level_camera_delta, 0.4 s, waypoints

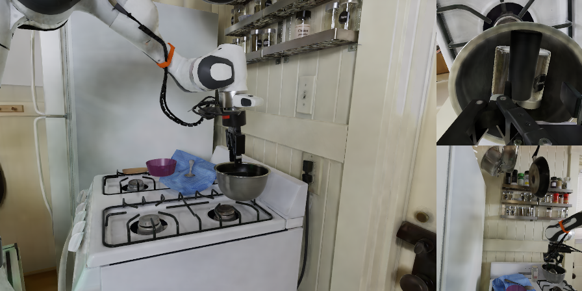R 62 197 816, 9 100 2, -20 -1 98, 57. Camera 361, 1 18 98, 100 -4 0

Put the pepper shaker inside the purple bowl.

R492499482499506504499
